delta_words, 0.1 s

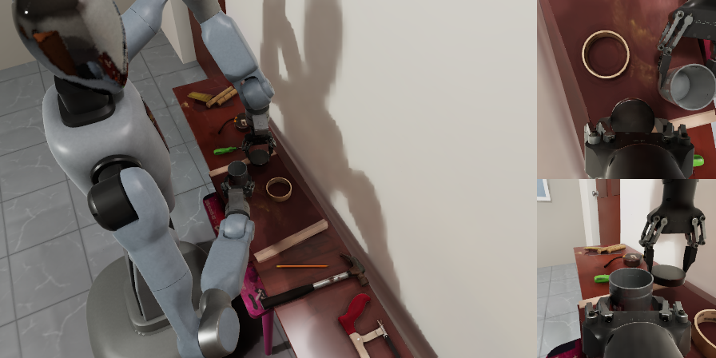R -111 1141 873, -6 34 94, 100 0 6, 66. L -37 1124 941, 0 100 0, -99 0 -17, 71. Camera 1201, 0 80 60, 100 0 0

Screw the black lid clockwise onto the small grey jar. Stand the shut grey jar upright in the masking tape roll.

R left 4 down 6 away 3 tipaway 0 close 41 L right 0 close 41
